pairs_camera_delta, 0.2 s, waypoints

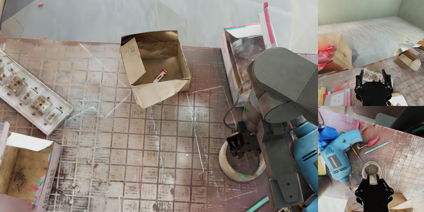R 166 85 879, 2 43 90, -99 16 -5, 24. L -326 -105 809, 30 -56 77, 94 32 -13, 70. Camera 949, 0 -31 -95

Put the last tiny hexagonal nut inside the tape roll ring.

R: position x=+0 y=-3 z=-22 rotation rx=+0.2 ry=+0.2 rz=-0.2 grip=+1
